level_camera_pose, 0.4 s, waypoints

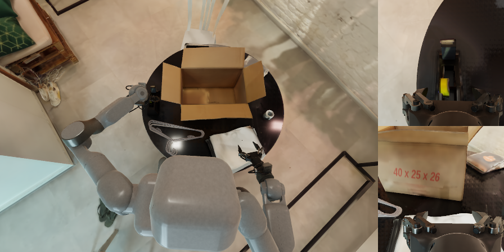R 325 1051 217, -17 57 80, 98 0 21, 89. L -263 1144 544, 2 93 36, 100 0 -4, 89. Camera 1251, 0 95 30, 100 0 0
R581763304483557580598500521089 L434786386502593536600500496089

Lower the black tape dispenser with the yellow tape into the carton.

L434800392502593536600500495089
